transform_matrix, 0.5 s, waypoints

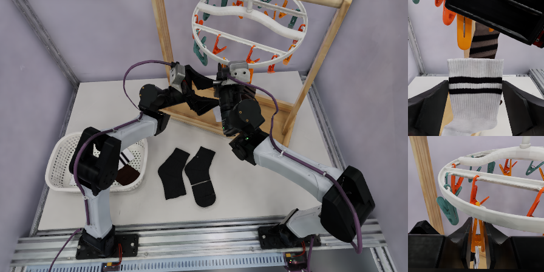R 394 -100 409, 93 6 36, 6 -100 0, 15. L 385 -82 314, 2 -95 31, -100 -2 -1, 72. Camera -126 -29 888, 52 -1 -85, -5 -100 -2
right matrix: -0.363 0.059 0.930 0.394 -0.017 -0.998 0.057 -0.100 0.932 0.005 0.363 0.409; gripper: 0.015
left matrix: -0.014 -1.000 0.020 0.385 0.307 -0.023 -0.952 -0.082 0.952 -0.007 0.307 0.314; gripper: 0.072

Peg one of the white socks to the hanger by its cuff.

right matrix: -0.363 0.059 0.930 0.394 -0.017 -0.998 0.057 -0.100 0.932 0.005 0.364 0.410; gripper: 0.000
left matrix: -0.021 -0.997 0.068 0.393 0.341 -0.071 -0.937 -0.084 0.940 0.004 0.341 0.320; gripper: 0.067
